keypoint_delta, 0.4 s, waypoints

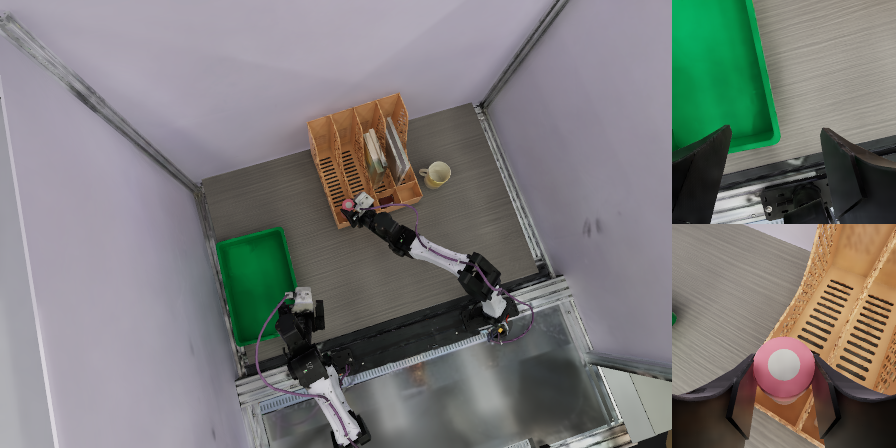R 47 1371 348, -73 25 63, 66 1 75, 44. L -93 1284 4, -4 72 70, 100 1 5, 75. Camera 1534, 0 98 20, 100 0 0

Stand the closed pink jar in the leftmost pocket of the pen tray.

R500531495532506534475505468 L500500500495501500504501501
